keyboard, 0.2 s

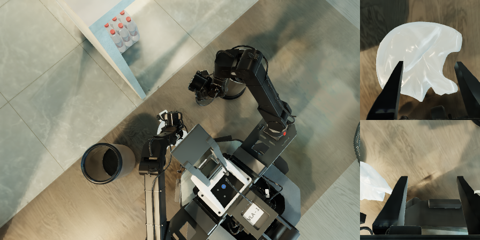R 121 1031 282, -7 98 18, 97 3 23, 49. L -53 1140 146, -20 92 33, 86 0 52, 52. Camera 1405, 0 99 15, 100 0 0

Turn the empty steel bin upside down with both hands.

L> a1 f6 w1
